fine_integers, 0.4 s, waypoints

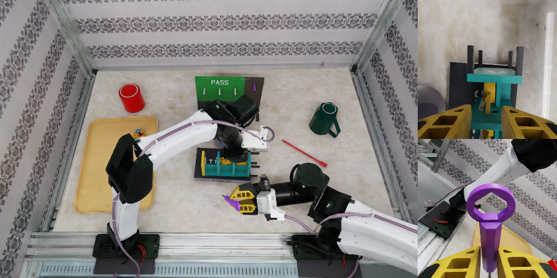R 63 -20 253, -11 99 -5, 80 12 58, 12. L 254 -54 142, 6 -33 -94, -100 1 -7, 24. Camera -185 17 963, 51 3 -86, 1 -100 -3
6323,-2019,25255,-7611,-17191,-15367,1216,25436,-5378,14173,20377,-20872,4195,2401

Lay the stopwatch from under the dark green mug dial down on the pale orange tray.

6323,-2017,25267,-7594,-17199,-15375,0,25545,-5643,10132,20532,-21105,2947,2346
